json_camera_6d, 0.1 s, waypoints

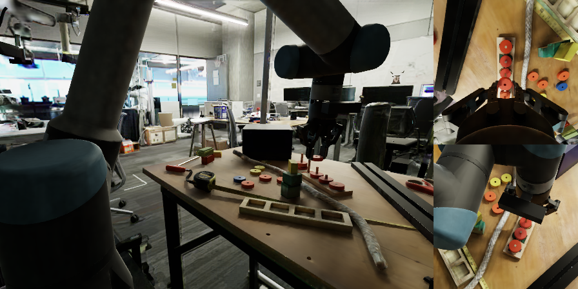R 292 25 647, 0 95 31, -98 6 -19, 33. Camera 250, -2 -98 -21
{"arm": {"position": [0.292, 0.025, 0.647], "rotation": [0.196, 0.307, -0.931, -0.981, 0.060, -0.187], "gripper": 0.033}}

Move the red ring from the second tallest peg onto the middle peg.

{"arm": {"position": [0.292, 0.029, 0.639], "rotation": [0.197, 0.310, -0.930, -0.980, 0.058, -0.189], "gripper": 0.000}}
